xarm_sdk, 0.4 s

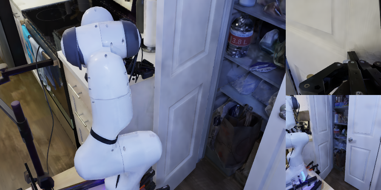R 373 -422 137, -55 -82 -18, -83 56 -1, 0. Camera -499 248 877, 65 -43 -63, -55 -83 0
arm.set_servo_cartesian([372.8, -421.5, 136.5, -177.3, -79.4, -126.6])
arm.set_gripper_position(3)

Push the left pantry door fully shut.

arm.set_servo_cartesian([322.1, -436.4, 139.4, -168.8, -78.5, -132.2])
arm.set_gripper_position(0)
